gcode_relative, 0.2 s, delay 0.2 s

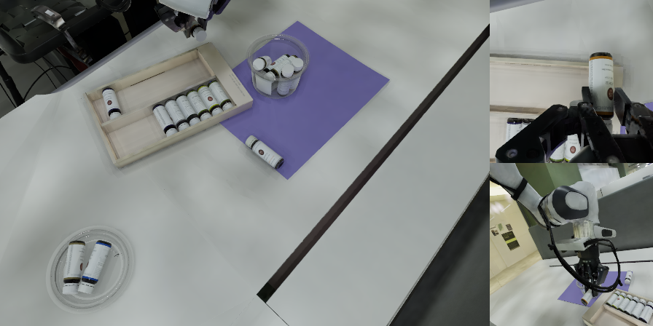R 432 -124 127, -36 10 -93, 27 96 0, 23. Camera 834 -432 558, -30 34 -89, 74 67 0

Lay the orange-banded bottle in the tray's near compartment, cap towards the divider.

G91 G1 X-6.6 Y-9.5 Z-10.2 A0.2 B2.1 C-0.5 S0.0
